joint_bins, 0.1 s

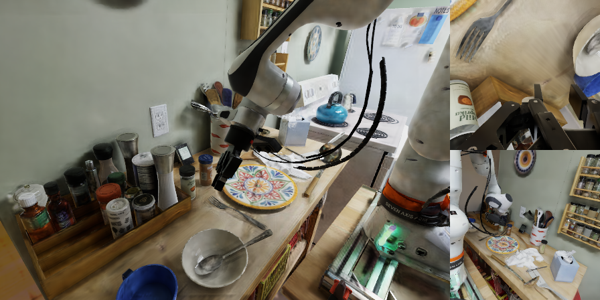R joints 0 -1 32 -146 71 144 -82, 372 324 119, -6 61 -79, -78 47 42, 37. Camera 21 661 468, 63 -64 -45, -70 -71 4

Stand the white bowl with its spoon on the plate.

130 131 130 129 119 127 142 106
